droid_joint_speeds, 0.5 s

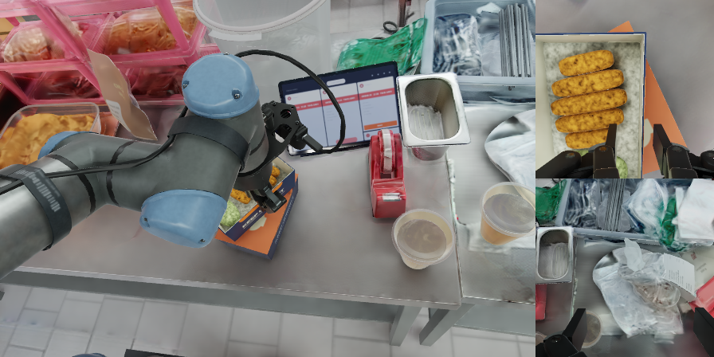R joints -73 -53 -112 -77 81 14, 367 -376 421, 49 -2 -87, -1 -100 2, 87. L joints -101 -78 -133 -55 98 29, 337 141 120, 9 12 -99, -64 -75 -15, 32. Camera 44 -42 689, 49 25 -84, 13 -97 -21

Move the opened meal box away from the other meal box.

[0.00, 0.00, 0.00, 0.00, 0.00, 0.00, 0.00, 0.00, -0.02, -0.02, 0.04, 0.00, 0.00, 1.00]
